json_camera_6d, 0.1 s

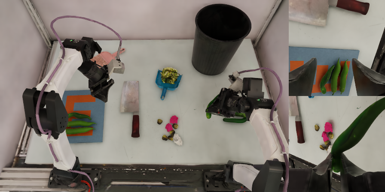R 262 54 918, -46 -7 89, 83 33 46, 10. L -158 -10 939, 54 53 65, 17 69 -70, 59. Camera 968, -2 -51 -86
{"right": {"position": [0.262, 0.054, 0.918], "rotation": [0.319, -0.943, 0.094, 0.829, 0.326, 0.455], "gripper": 0.010}, "left": {"position": [-0.158, -0.010, 0.939], "rotation": [0.823, -0.493, -0.282, 0.174, 0.691, -0.701], "gripper": 0.059}}

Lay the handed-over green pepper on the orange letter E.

{"right": {"position": [0.210, 0.034, 0.914], "rotation": [0.231, -0.973, -0.004, 0.704, 0.164, 0.691], "gripper": 0.000}, "left": {"position": [-0.117, -0.017, 0.936], "rotation": [0.640, -0.720, -0.267, 0.235, 0.515, -0.824], "gripper": 0.060}}
